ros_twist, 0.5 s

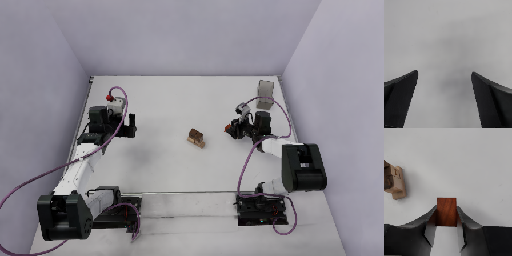R 338 -205 76, 66 59 -47, 62 -78 -12, 30. L 306 277 154, 76 -20 -61, -22 -97 5, 91. Camera -177 15 940, 51 -4 -86, -2 -100 3

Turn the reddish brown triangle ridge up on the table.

right_twist: {linear: {x: -0.010, y: -0.010, z: -0.058}, angular: {x: 0.07, y: -0.20, z: 0.08}}
right_gripper: {position: 0.000}
left_twist: {linear: {x: 0.000, y: 0.000, z: 0.000}, angular: {x: 0.00, y: 0.00, z: 0.00}}
left_gripper: {position: 0.091}
